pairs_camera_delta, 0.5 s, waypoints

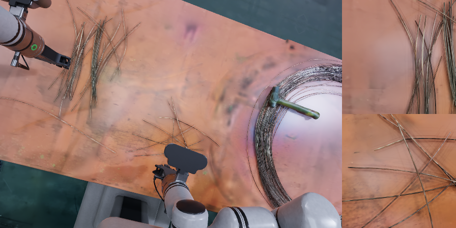R -15 170 651, -13 -4 99, 92 38 14, 2. L -303 -139 582, -3 6 100, 97 25 2, 12. Camera 709, 15 -3 -99

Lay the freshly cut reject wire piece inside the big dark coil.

R: position x=+175 y=+18 z=+22 rotation rx=-3.2 ry=+1.6 rz=+28.8 grip=-2 | L: position x=+0 y=+0 z=+0 rotation rx=+0.1 ry=+0.0 rz=+0.1 grip=+1
